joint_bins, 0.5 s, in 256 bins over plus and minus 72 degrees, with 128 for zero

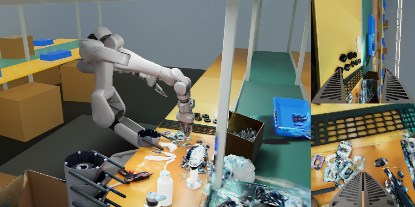R joints 10 -33 -118 -71 49 -32 50, 599 -135 47, 5 25 -97, 98 -18 0, 1. L joints 153 -18 -14 -163 -97 21 25, 362 263 192, 93 1 -38, 38 -1 93, 119. Camera 955 -1670 813, -32 88 -34, 94 34 0

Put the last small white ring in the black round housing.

138 109 127 96 129 117 122 0 128 128 128 128 128 128 128 252
